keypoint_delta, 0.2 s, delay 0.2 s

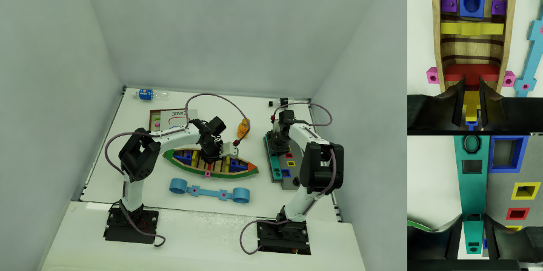R 359 890 509, 0 97 25, 100 0 0, 36. L 54 869 458, 39 92 -5, -13 0 -99, 22. Camera 944, 2 83 56, 100 -2 0

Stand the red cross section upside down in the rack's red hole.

R500500500536500500464500500 L498498488513498552494498508
